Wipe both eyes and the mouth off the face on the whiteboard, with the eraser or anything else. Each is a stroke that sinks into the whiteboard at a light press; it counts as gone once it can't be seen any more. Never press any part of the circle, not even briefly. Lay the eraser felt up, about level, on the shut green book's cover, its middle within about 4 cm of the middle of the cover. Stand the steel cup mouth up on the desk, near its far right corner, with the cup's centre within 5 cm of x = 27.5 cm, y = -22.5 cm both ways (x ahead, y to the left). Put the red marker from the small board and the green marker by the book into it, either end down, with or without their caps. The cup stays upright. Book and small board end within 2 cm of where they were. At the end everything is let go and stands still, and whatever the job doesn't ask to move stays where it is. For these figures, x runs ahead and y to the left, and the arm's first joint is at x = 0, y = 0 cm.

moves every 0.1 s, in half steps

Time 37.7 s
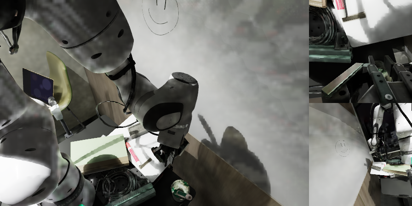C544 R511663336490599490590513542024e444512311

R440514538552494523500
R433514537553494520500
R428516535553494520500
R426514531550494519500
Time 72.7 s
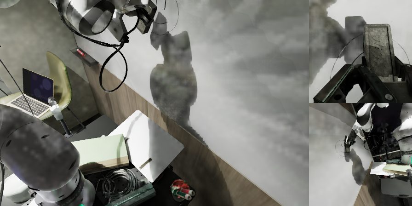C544 R492570440534555577436454561050e418512297

R527488509506500487490
R529498504503502490490
R529500502501502491490
R524498501501502491490
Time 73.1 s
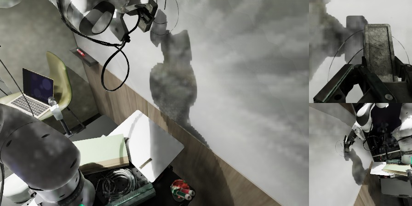C544 R494569440536553577435455561050e419512297

R520500501500500494490
R515500501
R509498501
hold
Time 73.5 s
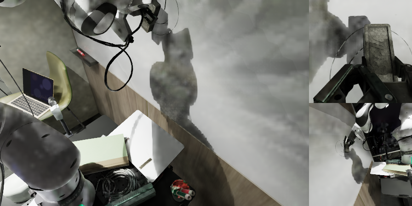C544 R496569440537552577434456561050e420512299

hold
hold
R497500497
R497500497
R497500497
R497500497
R497500497
R497500497
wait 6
R497502497
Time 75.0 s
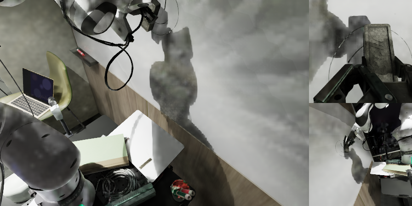C544 R496568441537552577434457561050e420512299

R497504499
R497504499
R497504499
hold
hold
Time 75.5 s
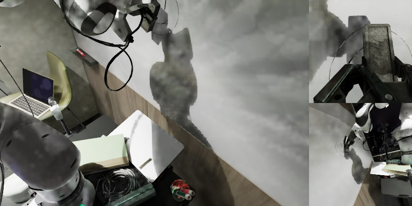C544 R496569440537552577434457561050e420512299

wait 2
R512496515
R522492528
R532492537
R541494544
R545498543
R544502541
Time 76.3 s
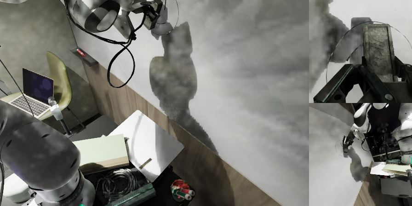C544 R499568443537551577435455561050e422511302

R539502539
R535502536
R532500533
R531500531
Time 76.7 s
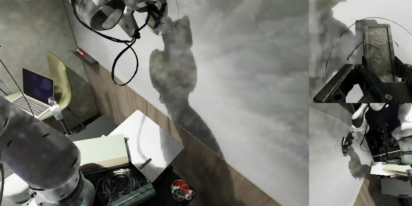C544 R502568446537552577435455561050e425511305

R525500527497500497490
R519500522
R519500522497504499490
R521500522496506500490
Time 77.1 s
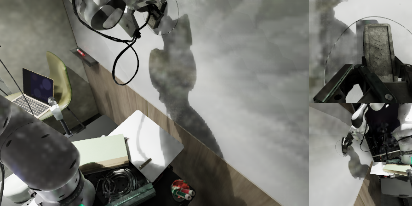C544 R502568446538552577435456562050e424511306

R521500522496508501490
R521498520496508501490
R522498519497510503490
R522496519497510503490
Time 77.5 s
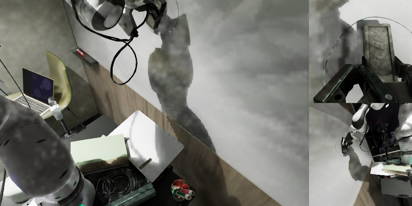C544 R502568447540553574438456565050e420511308

R522496517495510504490
R522496517495510504490
R524496517497508503490
R524494517497508503490
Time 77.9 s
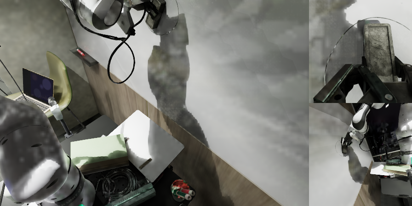C544 R501569447543555572441457568050e416512310

R523494515499506503490
R520494514
R510494503
R499494492
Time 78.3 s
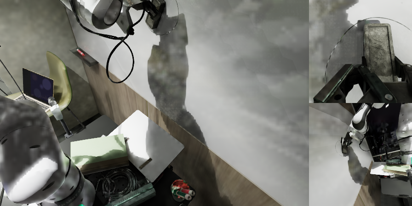C544 R501569447543556571442457569050e415512310

R486494480
R473496470
R460490447501500502490
R454484432501498502490
